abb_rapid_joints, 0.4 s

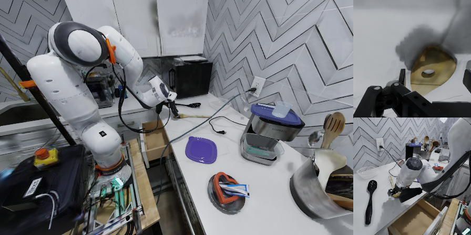R joints 27 -5 -5 -146 -55 160 87, 491 190 17, 46 -11 -88, 28 96 3, 80. Camera 157 -478 515, 35 74 -57, 90 -44 -2
MoveAbsJ [26.8,-4.6,-4.9,-146.1,-54.6,159.6,87.1], vmax, fine, tool0;
g_MoveTo 79.9;

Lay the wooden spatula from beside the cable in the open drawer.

MoveAbsJ [30.4,-1.2,-7.9,-138.5,-14.7,147.4,56.9], vmax, fine, tool0;
g_MoveTo 80.2;
